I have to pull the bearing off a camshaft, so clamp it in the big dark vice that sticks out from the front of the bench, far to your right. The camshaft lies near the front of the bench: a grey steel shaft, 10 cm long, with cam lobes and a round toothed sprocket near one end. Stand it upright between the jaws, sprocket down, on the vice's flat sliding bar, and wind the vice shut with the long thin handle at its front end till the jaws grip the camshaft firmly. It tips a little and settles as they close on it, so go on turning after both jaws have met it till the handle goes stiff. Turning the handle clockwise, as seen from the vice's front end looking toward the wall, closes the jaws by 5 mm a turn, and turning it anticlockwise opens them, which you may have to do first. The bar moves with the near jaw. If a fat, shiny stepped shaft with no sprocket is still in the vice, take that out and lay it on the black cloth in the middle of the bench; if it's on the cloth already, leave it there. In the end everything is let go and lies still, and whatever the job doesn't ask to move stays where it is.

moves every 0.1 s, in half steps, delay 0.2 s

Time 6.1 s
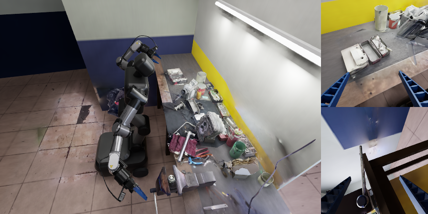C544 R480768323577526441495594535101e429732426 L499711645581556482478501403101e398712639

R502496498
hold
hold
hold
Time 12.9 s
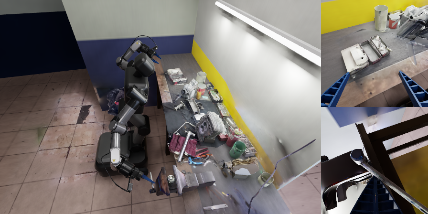C544 R491763343590520460494594534000e422737434 L499711645581556482478501403101e398712639

R504532486
R502532486
R499524490
R500516484500506502500
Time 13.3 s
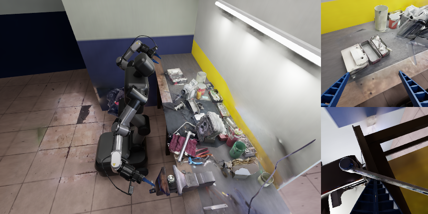C544 R492769341590520461494594534000e427737430 L499711645581556482478501403101e398712639

R502514474500508502500
R502514470500508502500
R502512468500508502500
R502512468499510504500
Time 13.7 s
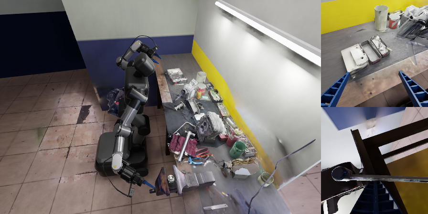C544 R493772338588521458494594534000e431737428 L499711645581556482478501403101e398712639

R502510468501510504500
R502510468502508502500
R500512468500508502500
R501508476500508500500
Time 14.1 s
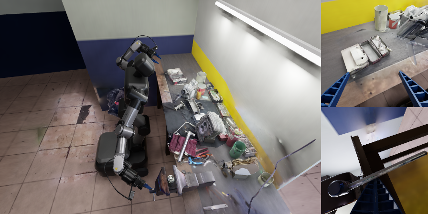C544 R494774332586523454494594534000e436736425 L499711645581556482478501403101e398712639

R501494476500508500500e506498497
R502486470500510502500
R503482466498510502500
R502482470498508502500
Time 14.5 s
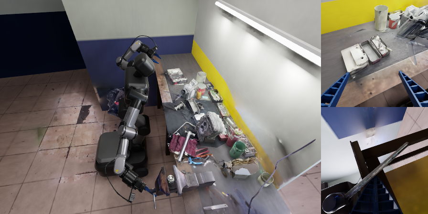C544 R494775326582525449494593535000e441733421 L499711645581556482478501403101e398712639

R504482468500510502500
R506480469498510502500
R506480473498508502500
R506480471500508502500
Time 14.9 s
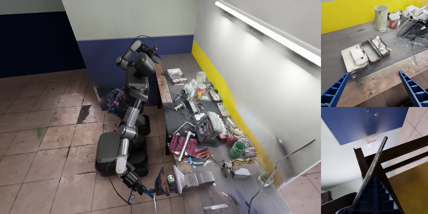C544 R494773321579526444494594535000e441732421 L499711645581556482478501403101e398712639

R511478479
R512470486
R512466489
R512456487
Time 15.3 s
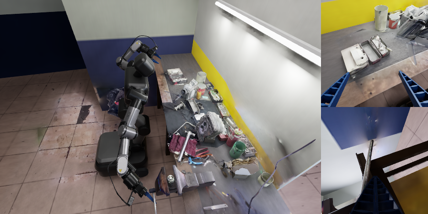C544 R494772317576528441493593535000e442731420 L499711645581556482478501403101e398712639

R512454487
R514454488
R516454488
R516452490
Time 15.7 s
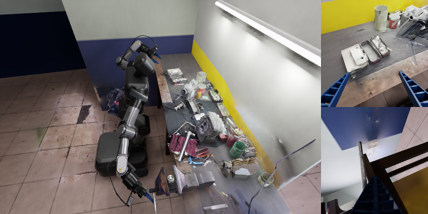C544 R493767315575528440493593536000e441728419 L499711645581556482478501403101e398712639

R517452490497496495500
R519462495496496497500
R518462502497494494500
R516458512497490494500
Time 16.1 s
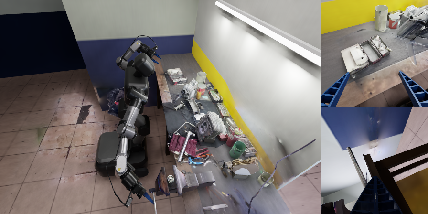C544 R493762313575528440493593536000e441726417 L499711645581556482478501403101e398712639

R514456518499488494500
R514456518499486494500
R513458520499486494500
R514458516499488494500
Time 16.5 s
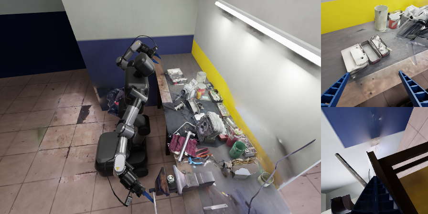C544 R493757314578527443494593535000e440724417 L499711645581556482478501403101e398712639

R512458518499488494500
R512456516499488494500
R513462512499492496500
R510468516497492495500e477504509
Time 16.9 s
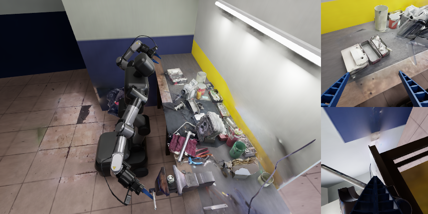C544 R492752318582525448493593536000e439721416 L499711645581556482478501403101e398712639

R508478529499490494500
R503484535501490494500
R501486536501490496500
R499486536501490496500
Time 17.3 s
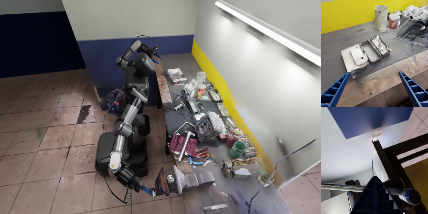C544 R493747321585523452494594535000e435721418 L499711645581556482478501403101e398712639

R499486536501490496500
R499486534501490496500
R499488534501490496500
R500492528501492496500
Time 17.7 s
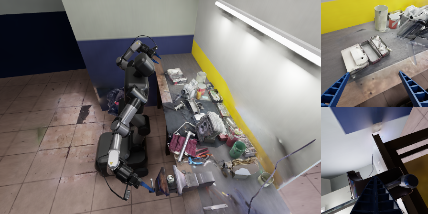C544 R492745326587522456494594534000e430722420 L499711645581556482478501403101e398712639

R498500526501494496500
R498506528
R498510528
R498512526
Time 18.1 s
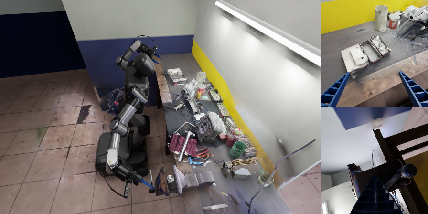C544 R491743330589520459494594533000e427723423 L499711645581556482478501403101e398712639

R499512524
R499514522
R497514520
R497514520
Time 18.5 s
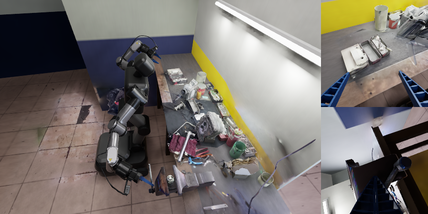C544 R491744334589519459495594533000e423726426 L499711645581556482478501403101e398712639

R498514518
R498514518
R496514516
R496514514
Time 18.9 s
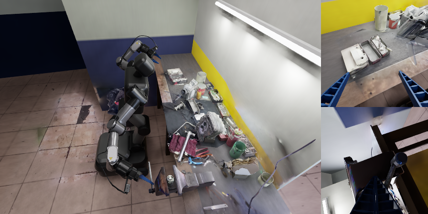C544 R491745336589519459495594533000e421727428 L499711645581556482478501403101e398712639

R496514514
R496514514
R496514514
R494514511
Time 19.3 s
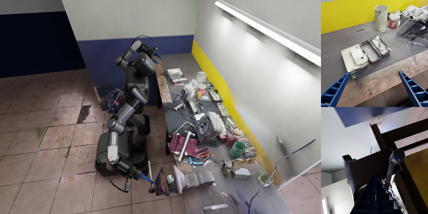C544 R491745338590519460495594533000e420728430 L499711645581556482478501403101e398712639

R494514511
R494514513
R494516513
R494516511
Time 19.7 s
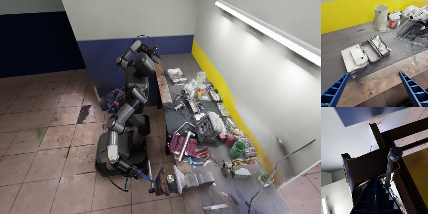C544 R490746339590519460495594533000e418729431 L499711645581556482478501403101e398712639

R492514511
R493512509
R493512505
R494512503
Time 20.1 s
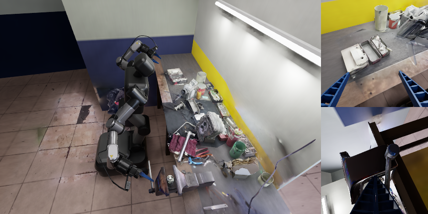C544 R490746341590519460495594533000e418729432 L499711645581556482478501403101e398712639

R494512503
R494512503
R494512503
R496508501
R498506502
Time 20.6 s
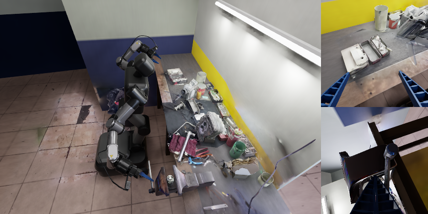C544 R490747341590519460495594533000e417730432 L499711645581556482478501403101e398712639

hold
hold
hold
hold
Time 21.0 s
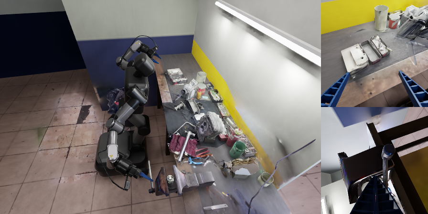C544 R489748341590520460494594534000e417730433 L499711645581556482478501403101e398712639

R492492503
R483484506
R475478507
R473474502
R480480499
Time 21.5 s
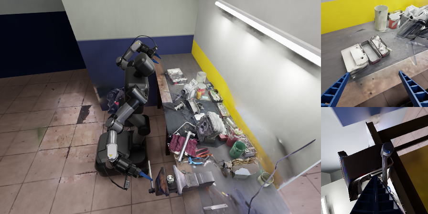C544 R488747343590520461494594534000e416729433 L499711645581556482478501403101e398712639

R482478501500502500540
R477476503500502500540
R473474502498502500540
R484482500498502500528
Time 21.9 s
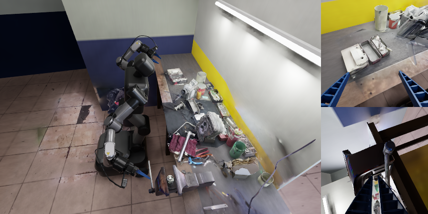C544 R484744344590521461494594535020e413728435 L499711645581556482478501403101e398712639

R492488497498502500514
R497492495498502498505
R497494495
R497492495
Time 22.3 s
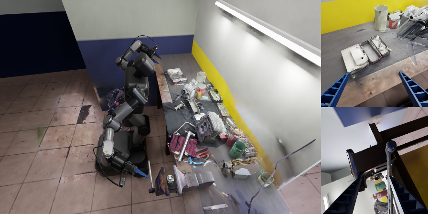C544 R482742345589521460493594535057e412726436 L499711645581556482478501403101e398712639

R498494498
hold
hold
hold
